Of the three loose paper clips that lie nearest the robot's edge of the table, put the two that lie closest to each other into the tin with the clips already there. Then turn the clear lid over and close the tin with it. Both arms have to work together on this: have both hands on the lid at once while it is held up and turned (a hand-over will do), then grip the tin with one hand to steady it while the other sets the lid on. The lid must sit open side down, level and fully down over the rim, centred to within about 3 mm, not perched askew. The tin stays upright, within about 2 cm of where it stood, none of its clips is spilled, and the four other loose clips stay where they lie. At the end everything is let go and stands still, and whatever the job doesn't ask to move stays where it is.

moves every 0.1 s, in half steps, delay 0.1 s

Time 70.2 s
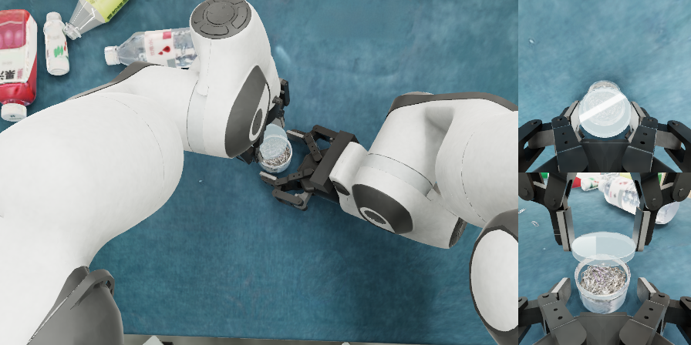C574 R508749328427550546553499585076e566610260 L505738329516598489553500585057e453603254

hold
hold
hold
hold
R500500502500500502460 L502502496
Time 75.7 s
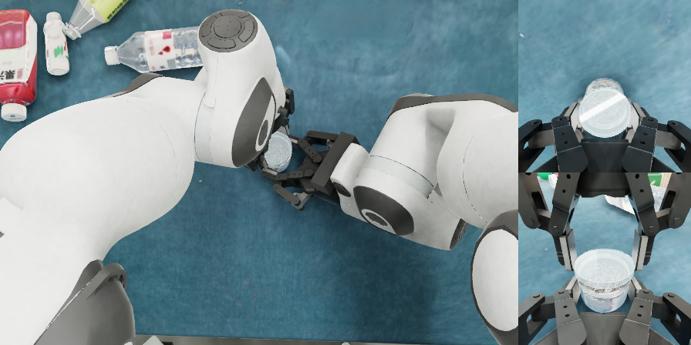C574 R508749328426549546553500585053e567610260 L507742328516598490554500584057e455605256

L506502494
L504502494
L504502494
L504502494
L504502494
L504502494
L504502494
L504502494
L504500494
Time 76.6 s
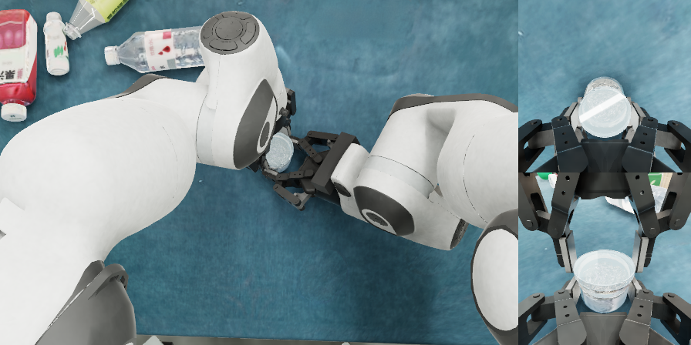C574 R508749328426550546553500585053e567610260 L508742327517598490554500584057e455605256

L504500494
L504500494
L504502496
L504504496
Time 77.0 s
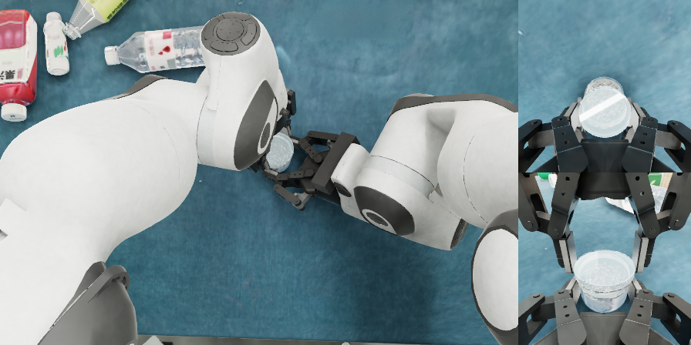C574 R508749328426550546553500585053e567610260 L508742327516598490554499584057e455605255

L504506496500500504490
L504508496
L502510496505500510490
L502510496507502514490
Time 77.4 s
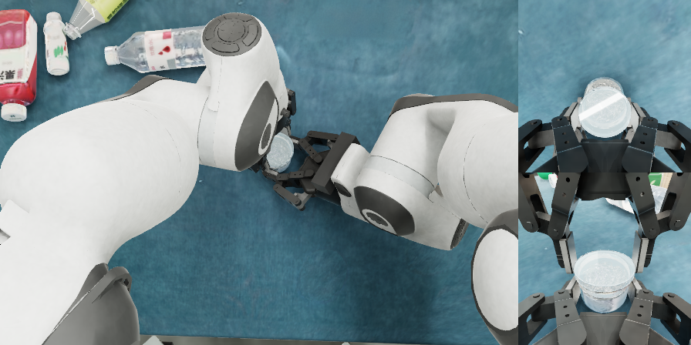C574 R508749328426550546553500585053e567610260 L508742327516598491553500585057e456605255

L502510496509502516490
L502510496509502518490
L502510496509502518490
L500510496511502519490
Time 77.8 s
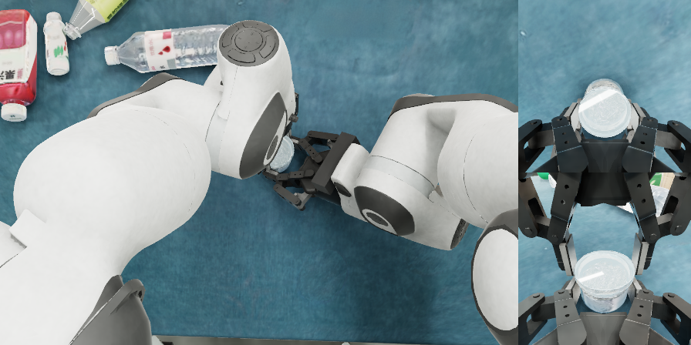C574 R508749328426550546553500585053e567610260 L508743327509599495552500585057e458605254

L498508498509502520490
L496506500509502518490
L496506500507502514490
L496504500504502508490
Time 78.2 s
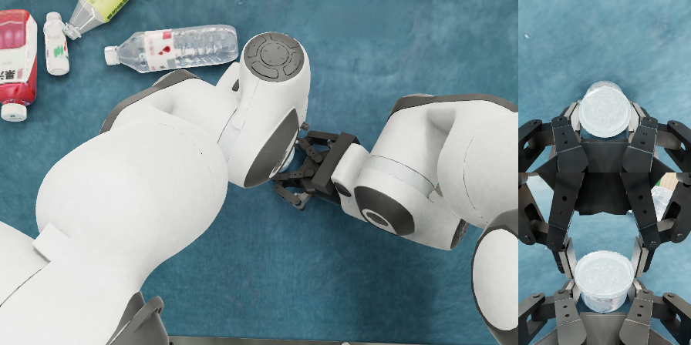C574 R508749328426550546553500585053e567610260 L508744327501600499552500585057e461605252

L496504500502504506490
L496504500
L496504500
L496504500
L496504500
L496504500
L496504500500502504528
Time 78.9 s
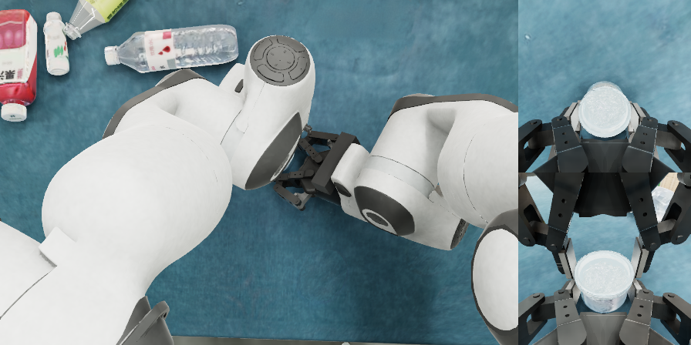C574 R508749328426550546553500585053e567610260 L508744327500600500552500585057e462605251

L496504500500502504528
L496504500500502504528
L496502502500502504520
L492498506502502502507
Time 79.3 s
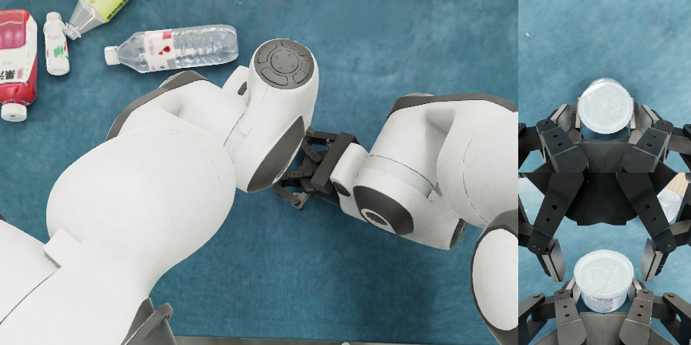C574 R507749328426549546553500585053e567610260 L509745326499600500553500585081e463605251

L489496511
R504500500 L489494513
R504500500 L491494511
R504500500 L492494508
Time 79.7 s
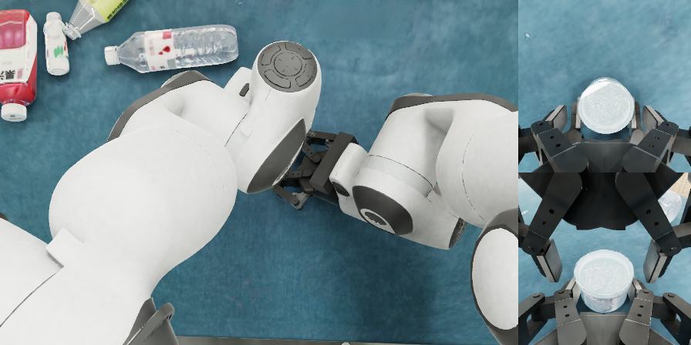C574 R507749328426549546553500585053e567610260 L508745326498600500554501584085e463606251

R504500500 L498494506
R504500500 L502494502
R504500500 L504494500
R504500500 L504496498
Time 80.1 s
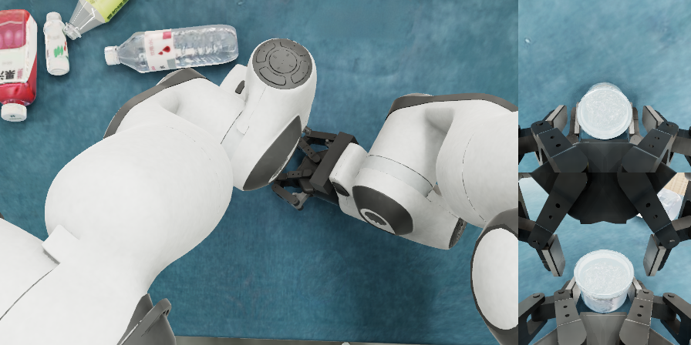C574 R507749328426549546553500585053e567610260 L507745327498600501553500585085e462606252

R504500500 L504496498
R504500500500500498532 L502472498
R504500500500500498532 L502446498
R518490491500500498532 L487424489
R531480482500500498524 L473408479
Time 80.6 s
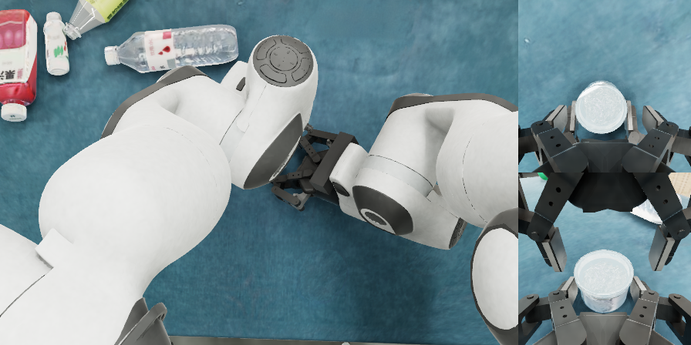C574 R507749328426549546553500585067e567610260 L508741328499600502553499584085e461604250

R537474476500500500512 L464414472
R550458463 L464442472
R554446455 L471470474
R544448456 L479494477
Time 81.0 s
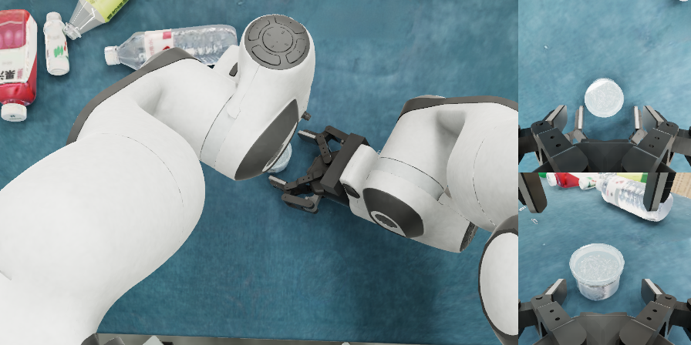C574 R513748327427550547554499584085e568608258 L506729327500600503554498584085e456599245

R538444458 L483508483
R528446458 L485510487
R520450463 L487508489
R518456465 L489506491
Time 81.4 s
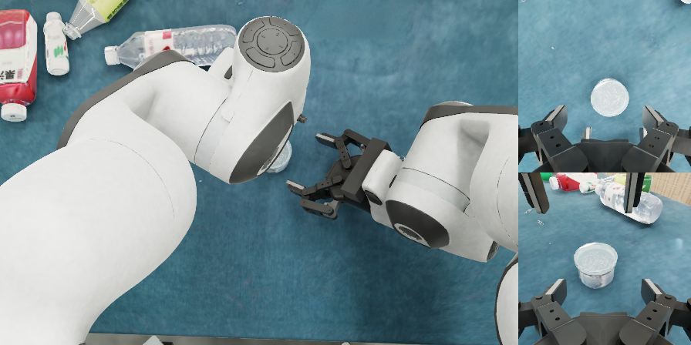C574 R519743324428550547554498584085e568603252 L505729326499600502554499584085e455598243

R514462467 L494502494
R512466469 L498500496
R512470471
R513470473496498504500 L504496498
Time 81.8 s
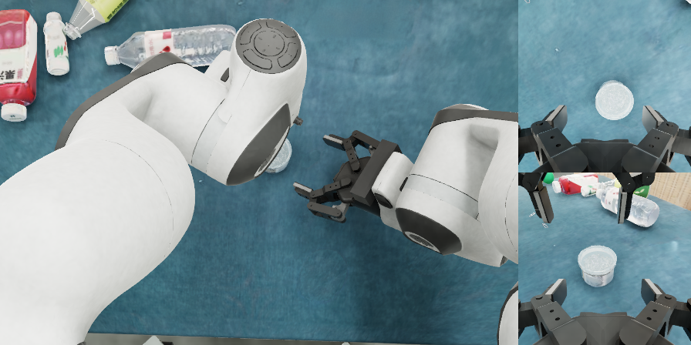C574 R521739322428550547554498584085e567600247 L504730325499600501553500585085e455598243

R513470473 L502496498
R509472474 L502496500
R505478476
R503482478
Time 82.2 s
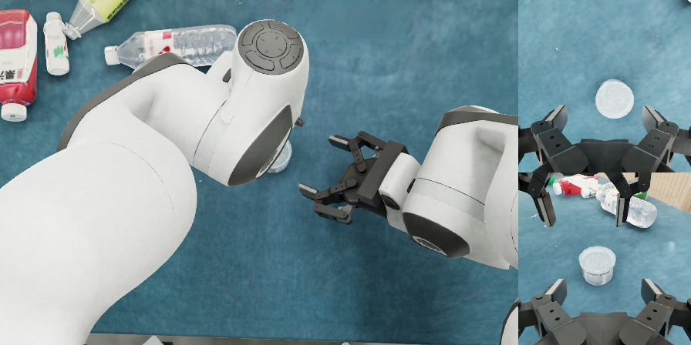C574 R523737321428550548554498584085e566598245 L504729325499600501554500584085e455597243

R501484480496496504500
R499486480496496504500
R499486482
R501488486
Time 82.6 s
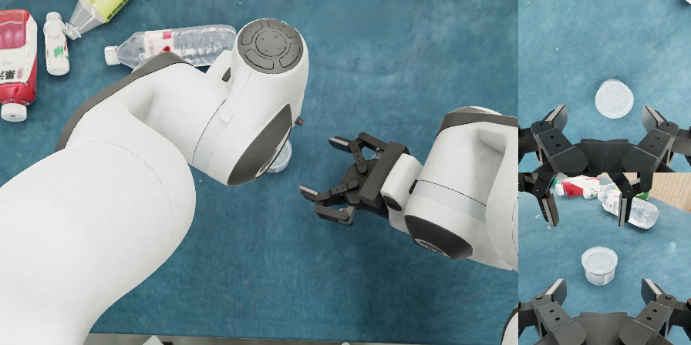C574 R523736320427550546553499585085e566598244 L504729325499600501554500584085e455597243

R501490490
R500494494
hold
hold
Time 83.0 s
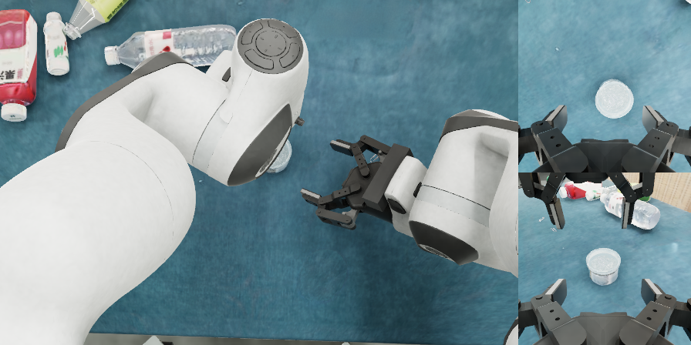C574 R523735318426550546553500585085e565597242 L504729325499600501554500584085e455597243

hold
R498504502
R498504502
R498504502
R498504502
R498504502
R498504502
R498504502
R498504502
R498504502
R498504502
R498504502
R498504502
R498502502
R498502504
R498500504
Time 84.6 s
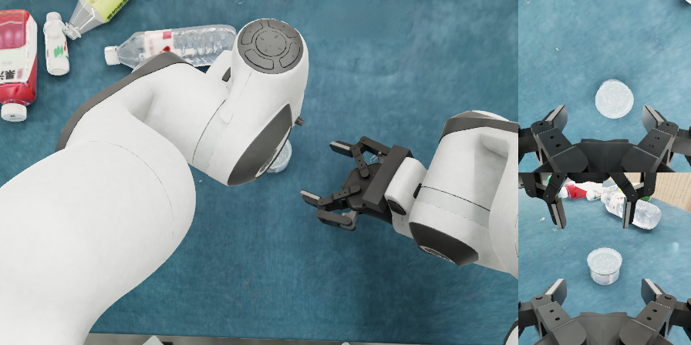C574 R523735317426550545553501585085e565596242 L504729325499600501554500584085e455597243

R500500504
hold
hold
hold
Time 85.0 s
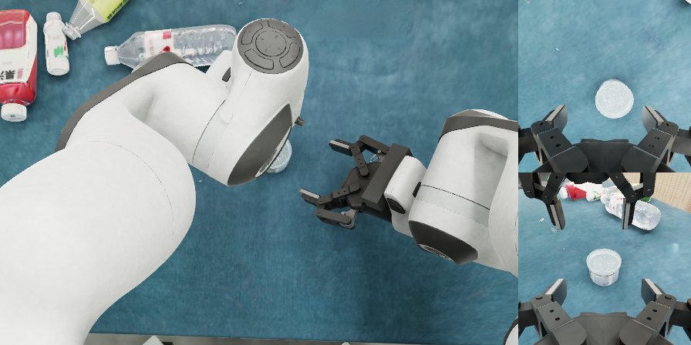C574 R523735318426549545553501585085e566597242 L504729325499600501554500584085e455597243

hold
hold
hold
hold
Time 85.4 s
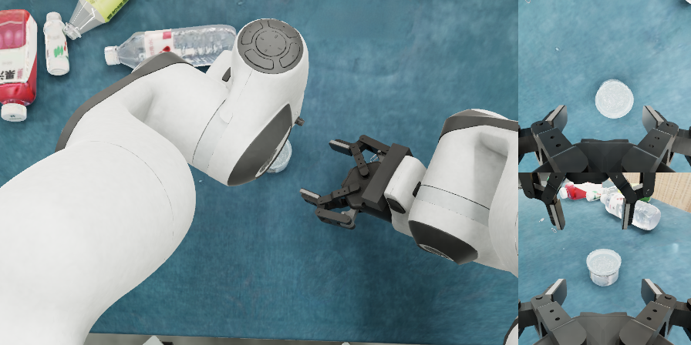C574 R523735318426549545553501585085e566597242 L504729325499600501554500584085e455597243

hold
hold
hold
hold
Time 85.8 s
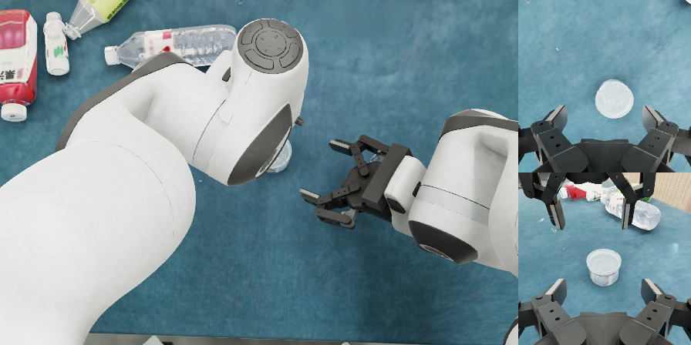C574 R523735318426549545553501585085e566597242 L504729325499600501554500584085e455597243

hold
hold
hold
hold
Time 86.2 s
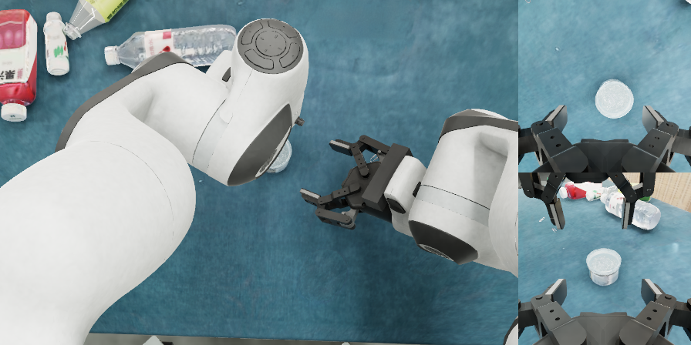C574 R523735318426550545553501585085e566597242 L504729325499600501554500584085e455597243

done
